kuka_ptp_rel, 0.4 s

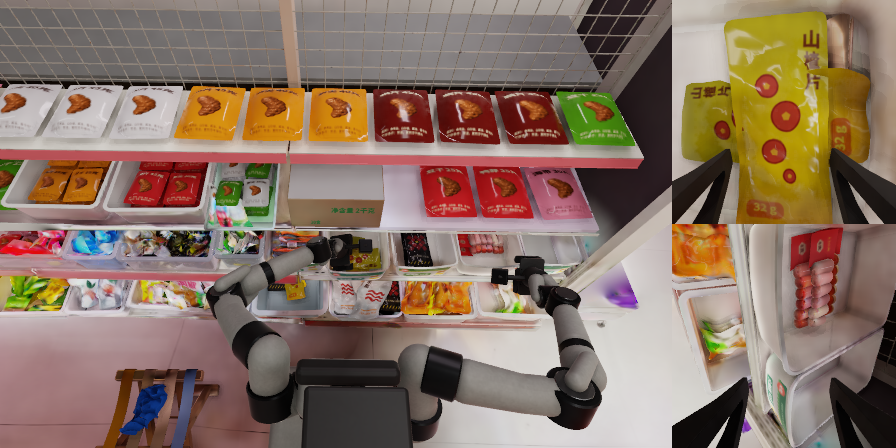R joints -67 100 -77 -94 -1 -16 -23, 383 -508 414, 62 0 -79, 79 0 62, 59. L joints -52 30 -63 -101 9 45 -43, 480 -15 281, 17 -39 -91, -98 -3 -17, 72. Camera -156 21 1486, 54 1 -84, 3 -100 1

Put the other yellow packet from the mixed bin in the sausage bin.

R: GRIP(60.4)
L: PTP_REL {A1 0.11, A2 0.06, A3 0.09, A4 -0.04, A5 -0.06, A6 -0.02, A7 -0.03}
L: GRIP(71.4)
